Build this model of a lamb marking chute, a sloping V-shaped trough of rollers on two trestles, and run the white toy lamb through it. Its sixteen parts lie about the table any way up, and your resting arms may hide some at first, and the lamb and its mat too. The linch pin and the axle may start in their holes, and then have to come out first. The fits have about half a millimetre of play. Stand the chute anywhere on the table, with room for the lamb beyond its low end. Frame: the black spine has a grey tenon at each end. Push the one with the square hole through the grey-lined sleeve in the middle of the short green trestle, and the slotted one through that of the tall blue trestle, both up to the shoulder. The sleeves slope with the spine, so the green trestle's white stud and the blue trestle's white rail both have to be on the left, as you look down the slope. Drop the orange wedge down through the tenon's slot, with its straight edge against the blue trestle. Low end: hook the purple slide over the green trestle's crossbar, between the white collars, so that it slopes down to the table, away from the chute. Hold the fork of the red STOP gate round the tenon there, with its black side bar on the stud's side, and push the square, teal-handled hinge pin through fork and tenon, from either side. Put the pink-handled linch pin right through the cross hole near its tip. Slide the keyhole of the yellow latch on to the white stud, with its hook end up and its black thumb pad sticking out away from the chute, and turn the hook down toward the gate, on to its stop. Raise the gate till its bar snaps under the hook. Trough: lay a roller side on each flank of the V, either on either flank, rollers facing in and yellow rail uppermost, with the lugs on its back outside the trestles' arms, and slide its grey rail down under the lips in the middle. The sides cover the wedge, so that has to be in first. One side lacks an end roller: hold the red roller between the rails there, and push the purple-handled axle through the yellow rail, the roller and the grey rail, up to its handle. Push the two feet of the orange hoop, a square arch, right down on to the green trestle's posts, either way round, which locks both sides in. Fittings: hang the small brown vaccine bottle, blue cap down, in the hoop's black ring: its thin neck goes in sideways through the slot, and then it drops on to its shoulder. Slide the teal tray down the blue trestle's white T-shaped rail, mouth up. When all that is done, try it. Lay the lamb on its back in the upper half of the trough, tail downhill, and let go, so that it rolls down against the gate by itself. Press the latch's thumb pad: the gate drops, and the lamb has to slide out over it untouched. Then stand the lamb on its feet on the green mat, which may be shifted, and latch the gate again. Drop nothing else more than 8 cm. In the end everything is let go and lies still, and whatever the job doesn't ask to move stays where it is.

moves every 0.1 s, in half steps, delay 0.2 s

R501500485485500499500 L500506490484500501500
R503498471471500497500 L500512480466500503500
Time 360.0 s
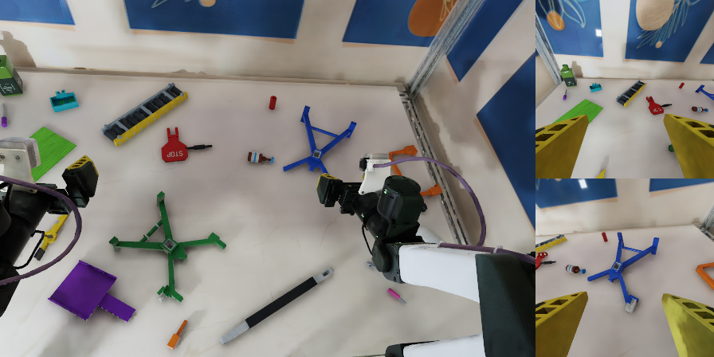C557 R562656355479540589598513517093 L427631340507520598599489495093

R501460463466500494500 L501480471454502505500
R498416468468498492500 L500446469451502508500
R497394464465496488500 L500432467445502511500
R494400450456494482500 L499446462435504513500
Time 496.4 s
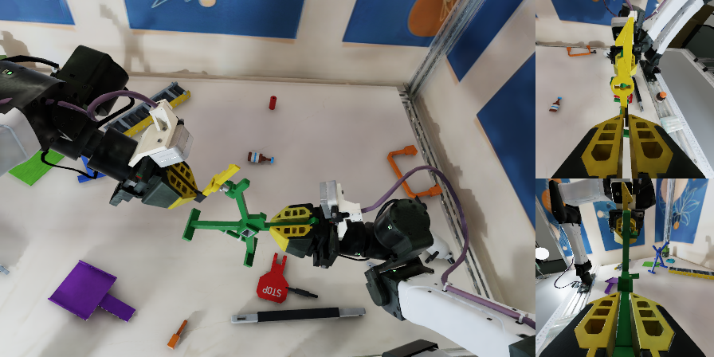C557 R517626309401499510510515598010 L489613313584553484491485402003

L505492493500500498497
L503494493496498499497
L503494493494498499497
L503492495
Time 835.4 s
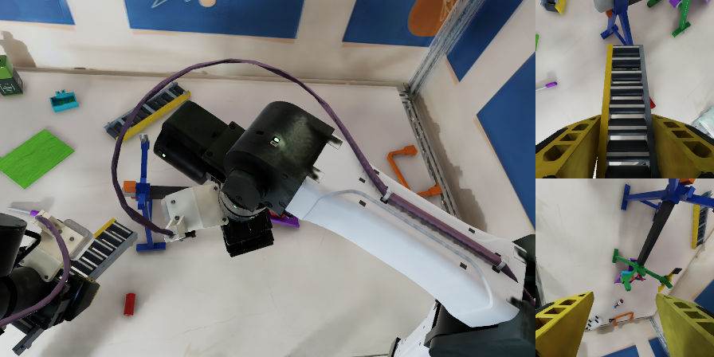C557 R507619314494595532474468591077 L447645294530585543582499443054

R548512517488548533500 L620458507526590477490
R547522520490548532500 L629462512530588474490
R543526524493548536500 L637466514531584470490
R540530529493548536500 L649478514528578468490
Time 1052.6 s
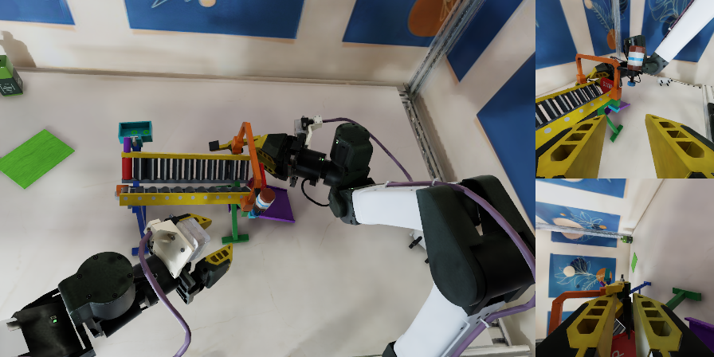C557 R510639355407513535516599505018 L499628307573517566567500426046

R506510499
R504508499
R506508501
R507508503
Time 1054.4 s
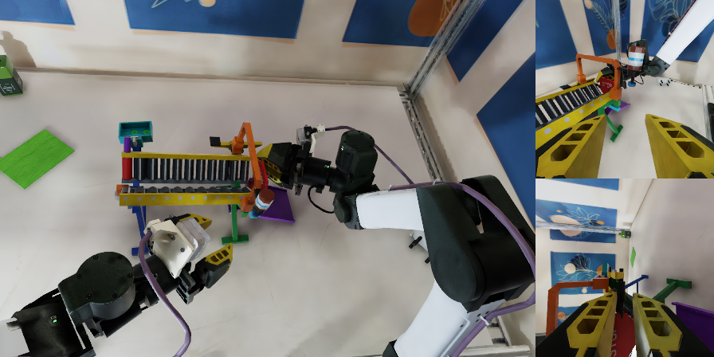C557 R514643352406514532515599500018 L499628307573517566567500426046

R515472493508500498500
R520472496508502498500
R522476496508502498500
R522478496506502499500
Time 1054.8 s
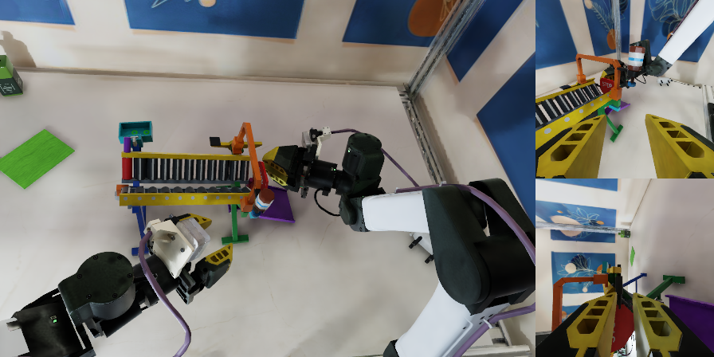C557 R517642351406514532515599501018 L499628307573517566567500426046

R517480495506502499500
R511478494506502499500
R507478495508500498500
R506476497508500498500
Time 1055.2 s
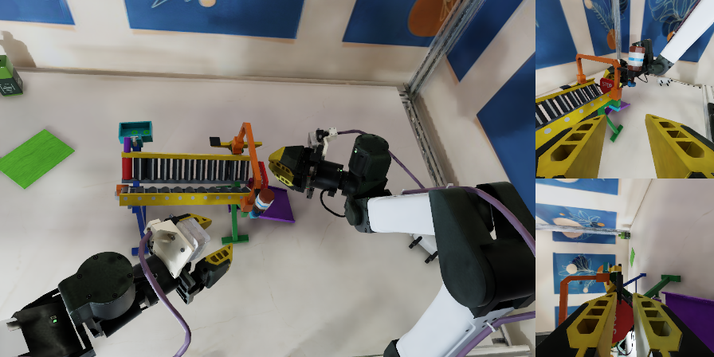C557 R519642351406514533515599500018 L499628307573517566567500426046

R504478499508500498500
R504478499506502499500
R504478499506502499500
R504480499506502499500
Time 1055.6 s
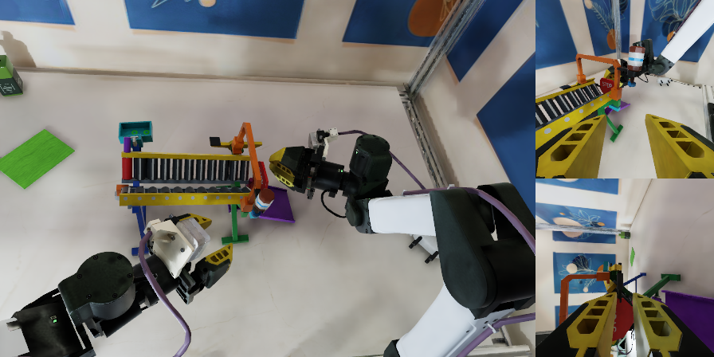C557 R519642351406513532515599501018 L499628307573517566567500426046

R502490502
R502500502
R500504502
R500504502
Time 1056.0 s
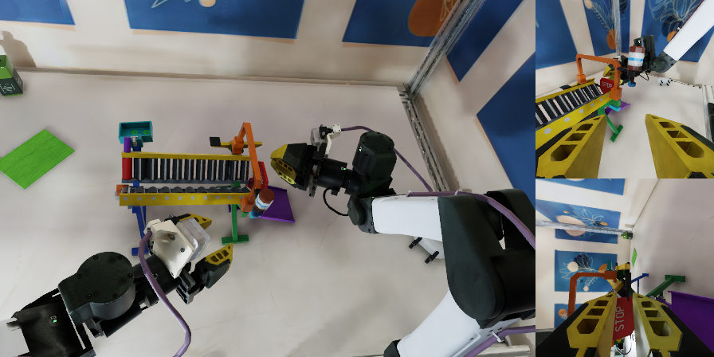C557 R519639350406513533515599504018 L499628307573517566567500426046

hold
hold
R511518486496492491540 L490512500497504515500
R524534467491484483540 L477524498492506530500
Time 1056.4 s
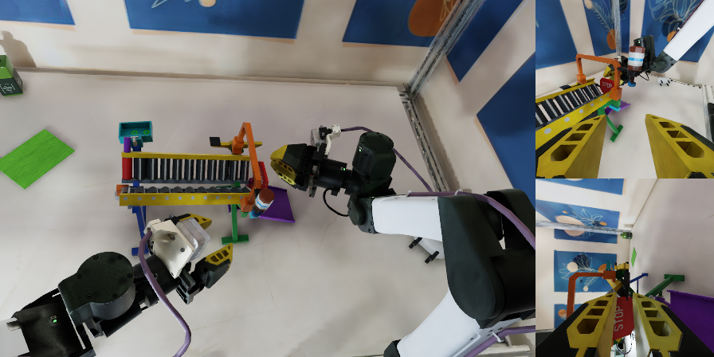C557 R519639350406513533515599504018 L499628307573517566567500426046

R531546451488476478529 L467534496488508543500
R531546439485470476509 L464536495487510551500
R539530438489464476505 L455518497486514554500
R551510437493462475500 L441502501484516556500
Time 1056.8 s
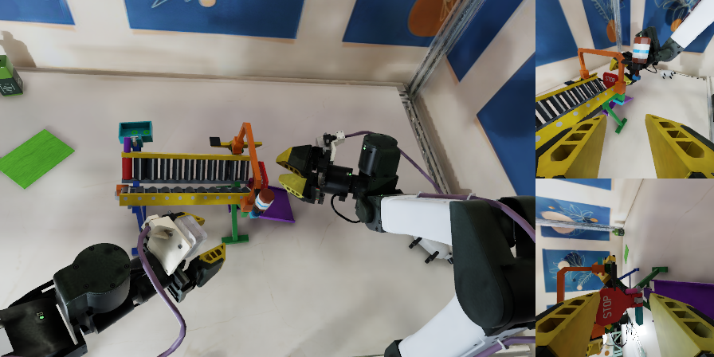C557 R525646346407525527525597499065 L495629307570528565566506426046

R549496440496466478500 L441488501487516547500
R547492440496466480500 L444478496486518541500
R546494440494466481500 L447482492481520540500
R550492454496468478500 L444474495479520539500
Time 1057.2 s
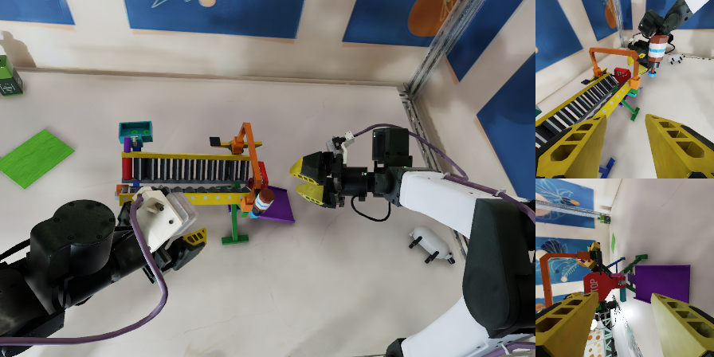C557 R534647342409539516540592504066 L486623312565543563563516424046

R535506461491476483500 L461486489483518528500
R535520461484476483500 L461496489479520527500
R540524466484476481500 L458500492474520525500
R553518480488478478500 L446478506476518523500
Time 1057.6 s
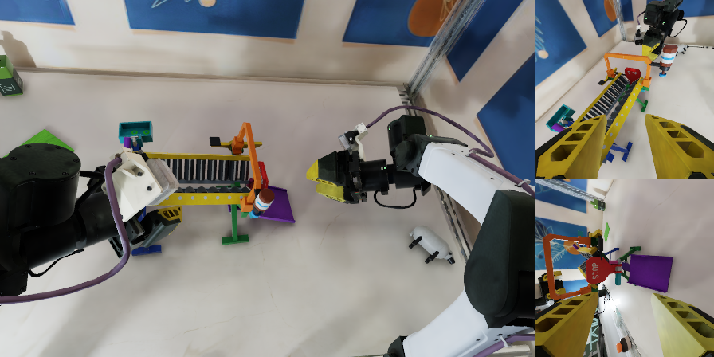C557 R541645339413548507548586514066 L479614314562553558557521421046

R543514479488482482500 L463478499483518516500
R540514474486482482500 L463486497480520514500
R542516474486480480500 L458496502476520513500
R551518478486480478500 L444486517476516511500
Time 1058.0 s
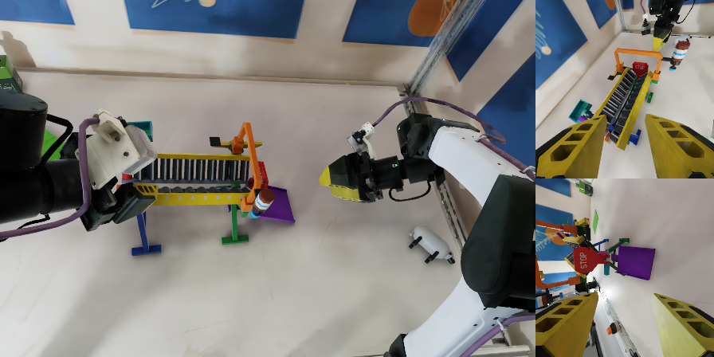C557 R549646339419558501557579520066 L471607319559560554554521418046

R543516479484484483500 L458490506481516508500
R542518476484484483500 L462498503480516504500
R544518473484484481500 L457506510480516502500
R552518474484482479500 L444504527480510500500
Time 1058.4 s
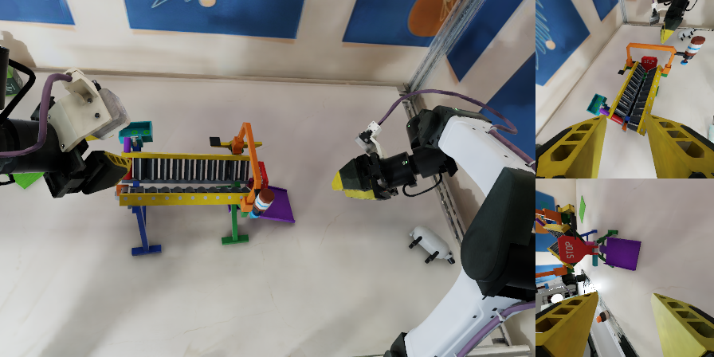C557 R557647339426568496565572526066 L462603326557565550552519417046

R542514476482486483500 L459506518482510499500
R544516475482484483500 L461512512481512496500
R545516471482482481500 L458516514482512491500
R552516474482482479500 L444520525479508488500
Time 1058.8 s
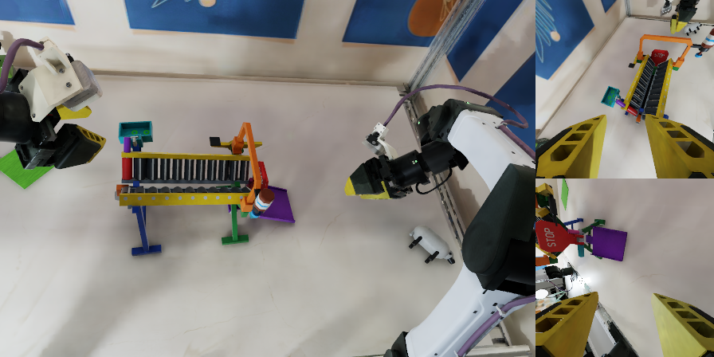C557 R564649338436576493571563532066 L452602334555568548552516416046

R542514474482486483500 L460522516482508489500
R543516471482484481500 L464522513483508485500
R549516468482482479500 L462518513482508483500
R557516471483482477500 L448518524484504481500
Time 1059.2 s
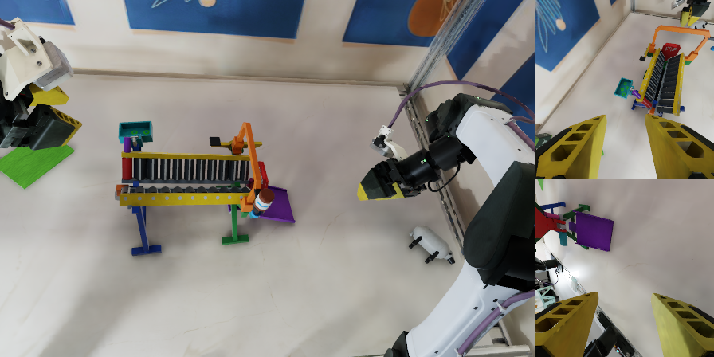C557 R572650337446583489575554537066 L442604341556569545554511416046

R544514473482486483500 L464520513484506483500
R553516469482482479500 L493518493485508485500
R567520469482478471500 L514506479487510486500
R556516471481482477500 L518500478489510488500
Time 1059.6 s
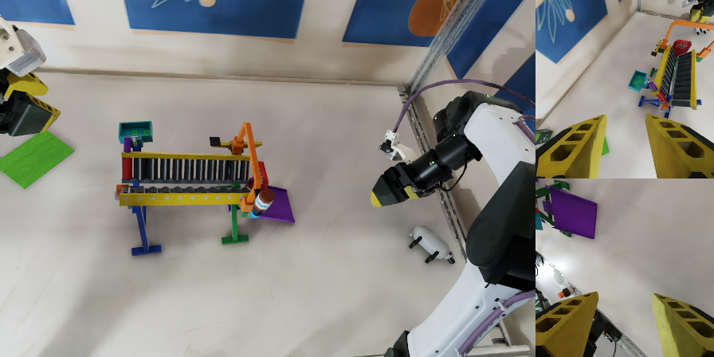C557 R580652336458590486579544544066 L432607347557569545556507418046

R566518471483480473500 L519502480490508490500
R574520471484476469500 L517504482490508490500
R560518472485482474500 L515506483488506490500
R564518473486480472500 L513506485490506490500
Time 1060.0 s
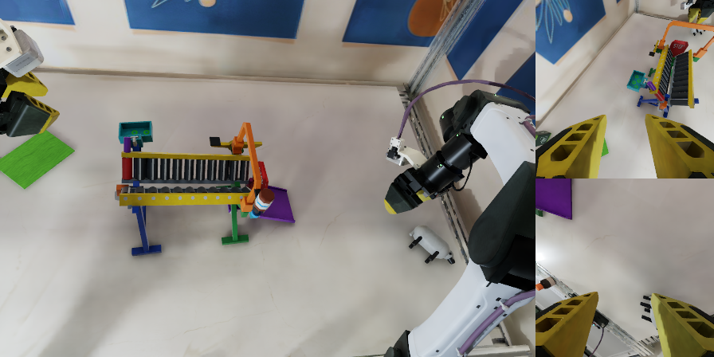C557 R590653334474595482580531551066 L433606346559568544555506417046

R569520477488480470500 L510508488491504494500
R555520479489484476500 L506506491495502495500
R555520477490484478500 L501502496
R548520476492486479500
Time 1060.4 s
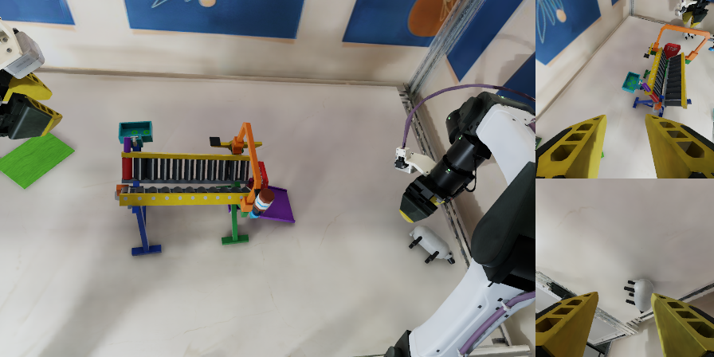C557 R600655332490597479579521558066 L434606345563567540553501415046

R548518476492486479500
R539512478494488481500
R533506483495490485500
R525504483495492487500
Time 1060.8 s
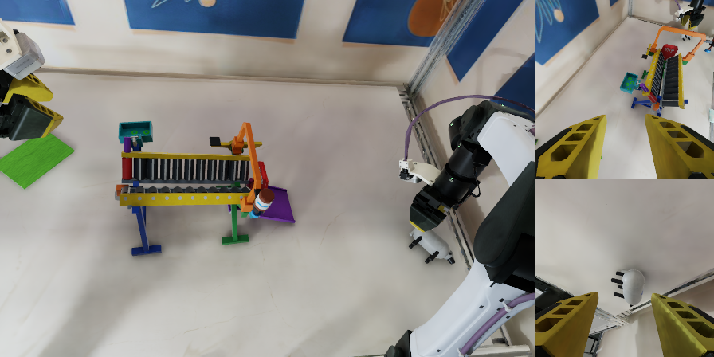C557 R606658330500597476576516563066 L435606344563567540553501415046

R523506483496496489500
R519508480496496491500
R517506482497496493500
R517506482497496493500
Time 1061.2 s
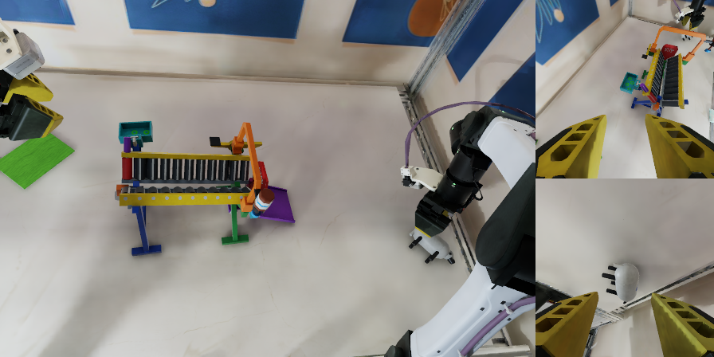C557 R609660328506597476575512565066 L435606344563567540553501415046

R515504485497496493500
R512502488495498495500
R506498491495500495500
R504498491
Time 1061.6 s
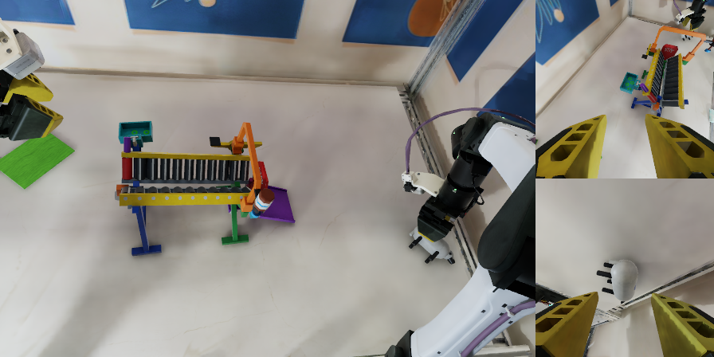C557 R612661327509597476574510567066 L435606344563567540553501415046

R502498489
R500498490
R500498490
R498498490
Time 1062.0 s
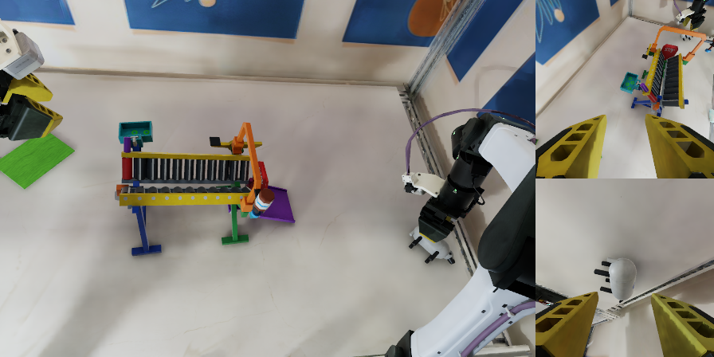C557 R612661327510597476574509567066 L435606344563567540553501415046

R497498493
R497498493
R497498493
R497498493
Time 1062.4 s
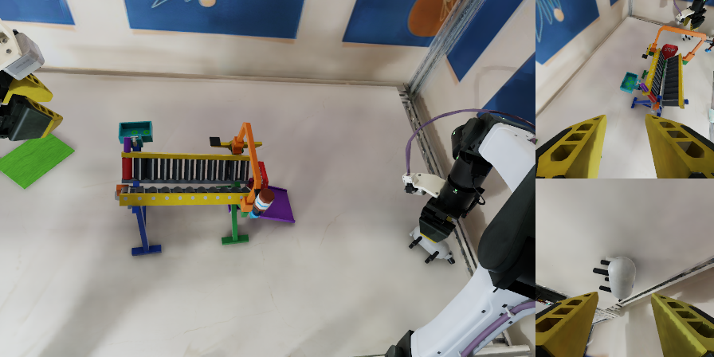C557 R613661327511596475573509567066 L435606344563567539553500415046

R497498493
R497498493
R497500494
hold
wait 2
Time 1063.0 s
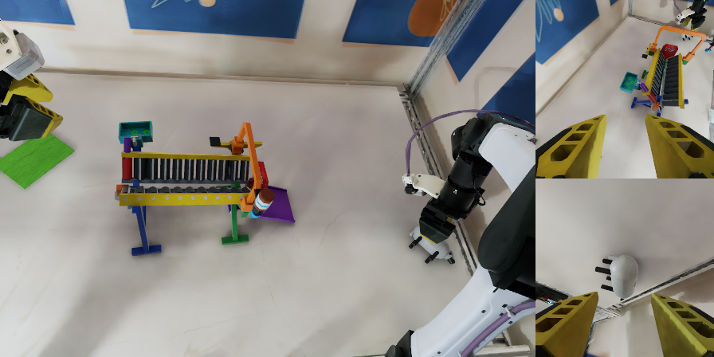C557 R612661326510596474574510567066 L435606344563567539553500415046

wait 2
R503512504502498500500
R505524507506498499500
R505532505506498499500
R509536513508498498500
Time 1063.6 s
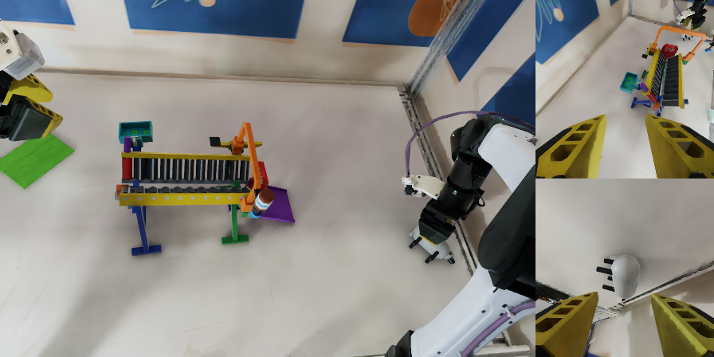C557 R612662324509596472574512566066 L435606344563567539553500415046

R510524520510498498500
R512524522512498498500
R514526520510498498500
R513524516508498498500
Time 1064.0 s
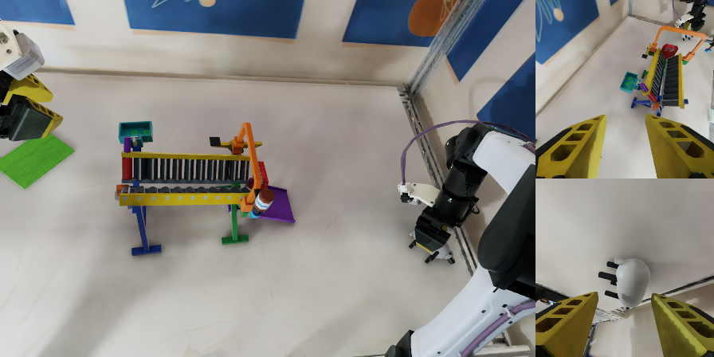C557 R611665323509595472574512566066 L435606344563567539553500415046

R514522518508498498500
R511524516508498498500
R511526514506498499500
R511526512506498499500
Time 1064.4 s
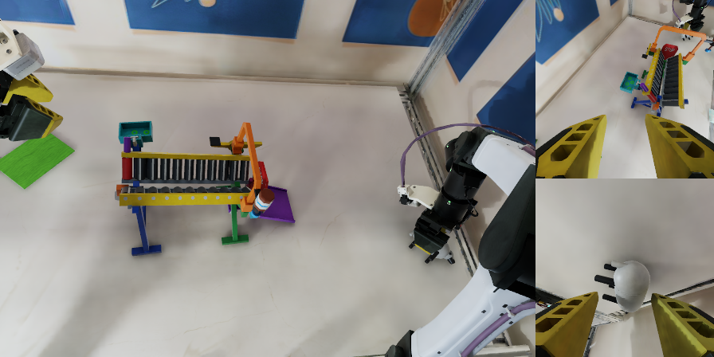C557 R611667323509596472574512566066 L435606344563567539553500415046

R511524512506498499500
R511522512
R511518514506496499500
R512516518506496499500
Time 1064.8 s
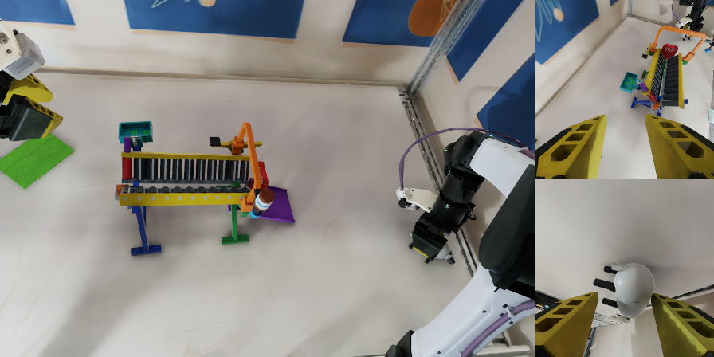C557 R611669321509595471575513565066 L435606344563567539553500415046

R512514518506496499500
R512514518506496499500
R512514518506496499500
R509514515
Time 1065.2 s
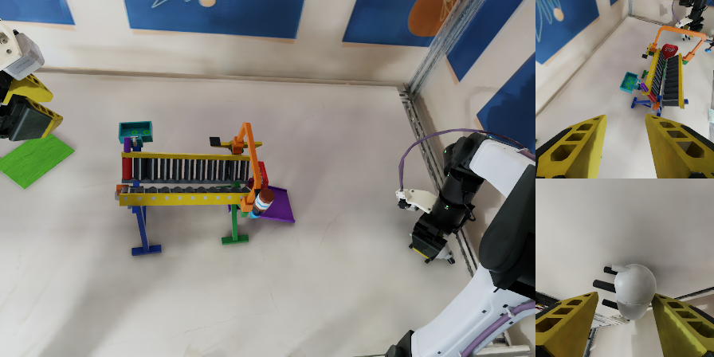C557 R612669322509596472575512565066 L435606344563567539553500415046

R506512511
R503510506
R500510500
R500506498
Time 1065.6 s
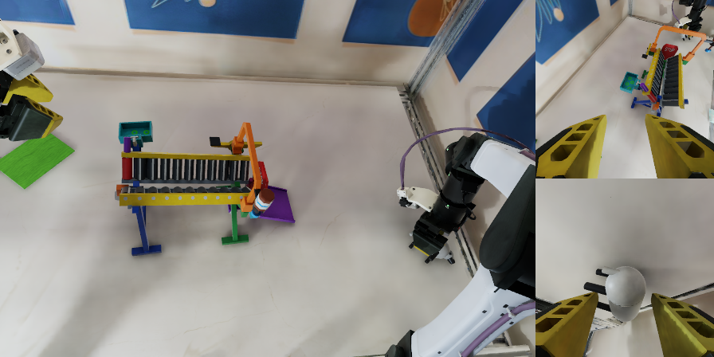C557 R613670324510596475574509567066 L435606344563567539553500415046

hold
hold
hold
R500500498498502500472
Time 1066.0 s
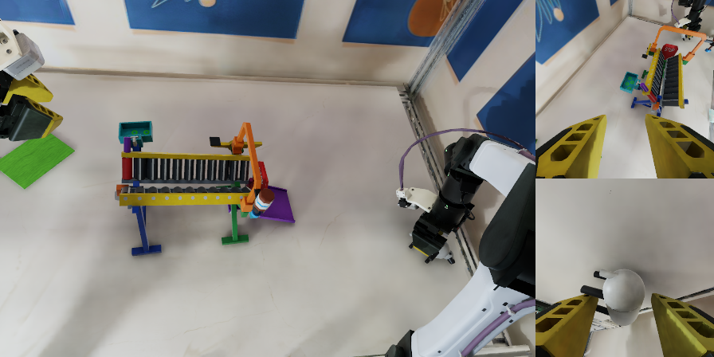C557 R613671324510596475573510567066 L435606344563567539553500415046

R500500498498502500472
R500500498498500500485
hold
hold
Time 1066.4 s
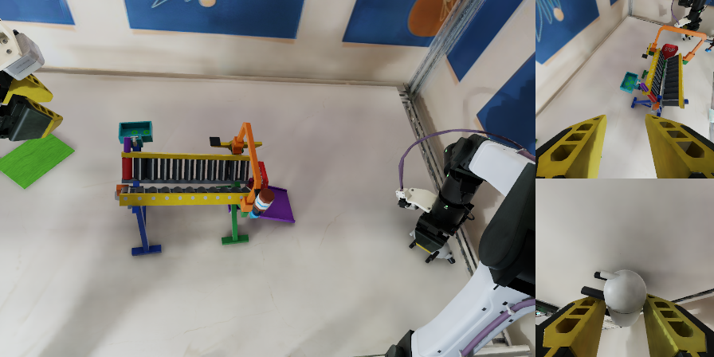C557 R613671324510596474573510567042 L435606344563567539553500415046

hold
R500498500500502500506
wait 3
R493484495498508500500
R486468489496514501500
R475464488498530500500
R470462492500542500500
R462466491502552502500
R456466492504558501500
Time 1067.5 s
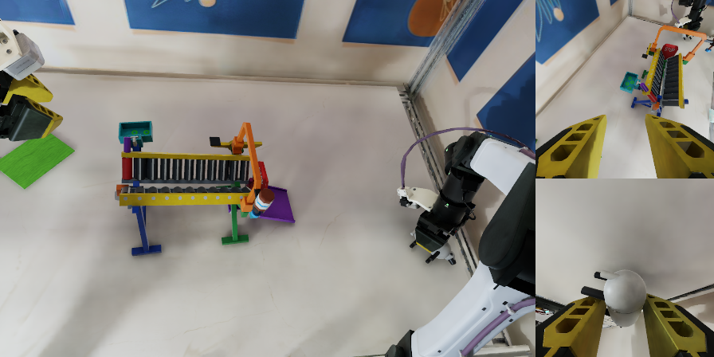C557 R612669322509595471580511560042 L435606344563567539553500415046

R450470493505560503500
R448468496507560503500
R446468496507560503500
R446468496507560503500
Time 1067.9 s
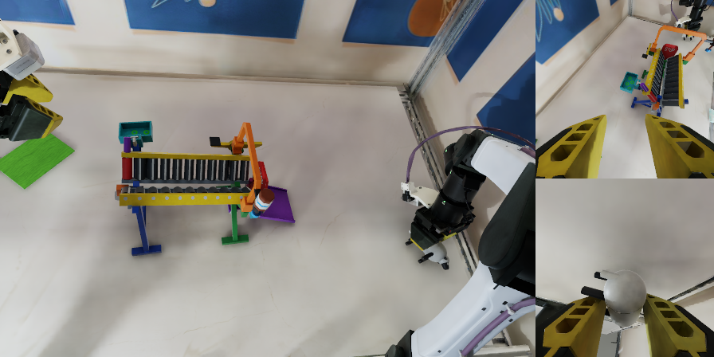C557 R608668321501595469593510536042 L435606344563567539553500415046

R446468494508558500500
R444468493509558502500
R443472491507558503500
R445478490507558503500
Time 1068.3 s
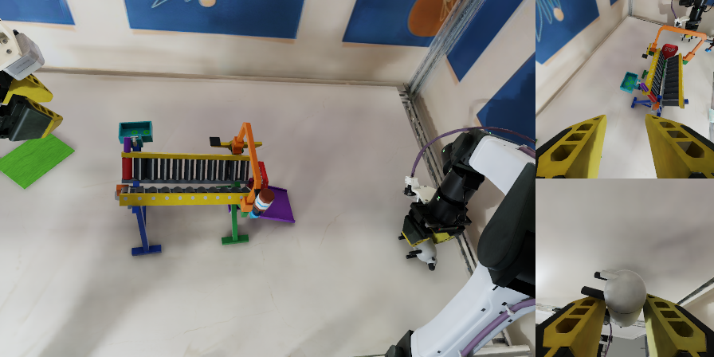C557 R603667321495596471599508511042 L435606344563567539553500415046

R449486491507552503500
R452488493509546502500
R464486503513532502500
R473490507513520502500
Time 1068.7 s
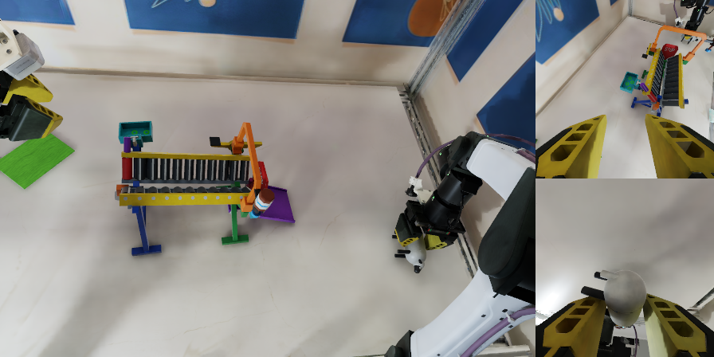C557 R598668318488595471599508486042 L435606344563567539553500415046

R478494510513512502500
R479500506511508502500
R478502504511506504500
R478502504511506504500
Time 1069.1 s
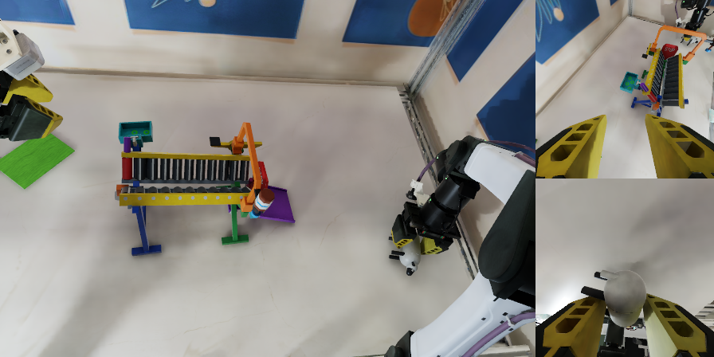C557 R596669317487595472598508479042 L435606344563567539553500415046

R481498508511504502500
R483494509511504502500
R484490511513504502500
R483490509511502502500
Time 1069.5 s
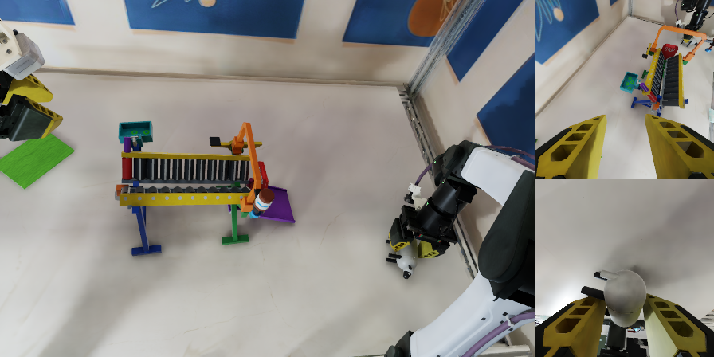C557 R596670317486595472597508478042 L435606344563567539553500415046

R483490509511502502500
R483488509511502502500
R487488509511502502500
R493488507509502502500
